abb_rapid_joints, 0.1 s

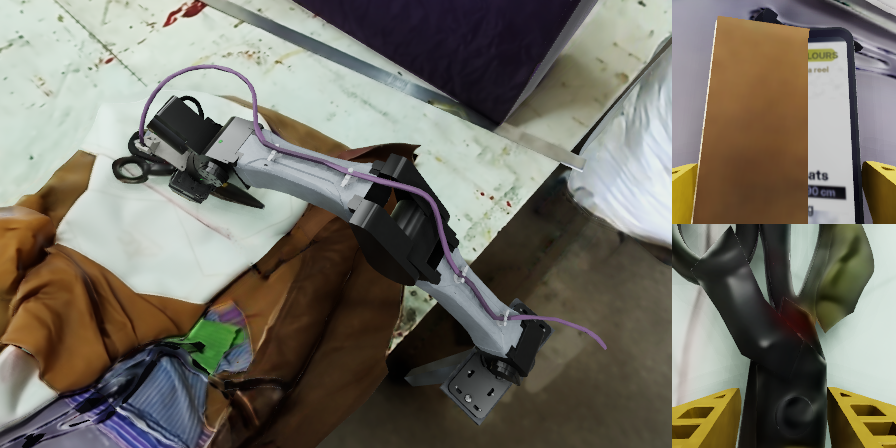R joints 15 139 122 -36 0 -8, 593 -75 80, 57 15 -81, 36 -93 8, 44. L joints 38 70 55 -33 16 20, 294 402 190, 69 18 -70, 22 -98 -4, 86. Camera 152 3 759, 26 -26 -93, -71 -71 0
T_ROB_R: MoveAbsJ [14.5,139.3,122.0,-36.4,-0.1,-8.1], vmax, fine, tool0;
T_ROB_R: g_MoveTo 44.1;
T_ROB_L: MoveAbsJ [37.6,69.6,54.9,-32.6,15.9,20.1], vmax, fine, tool0;
T_ROB_L: g_MoveTo 86.2;

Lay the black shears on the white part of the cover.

T_ROB_R: MoveAbsJ [14.8,138.9,119.2,-33.0,3.1,-7.6], vmax, fine, tool0;
T_ROB_R: g_MoveTo 14.8;
T_ROB_L: MoveAbsJ [37.6,70.7,53.5,-28.6,20.7,21.1], vmax, fine, tool0;
T_ROB_L: g_MoveTo 59.9;
